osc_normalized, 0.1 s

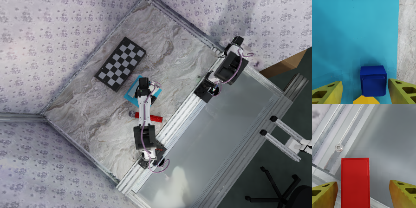R -56 -522 29, -46 -21 -86, -48 87 4, 60. L 252 16 34, 0 -12 -99, -100 -4 1, 51. Camera 113 105 1087, 7 -8 -99, -78 -63 0

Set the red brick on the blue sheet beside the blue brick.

[-0.002, -0.001, -0.009, 0.000, 0.000, 0.000, -0.29, -0.021, 0.021, 0.044, 0.011, 0.024, 0.176, -0.62]
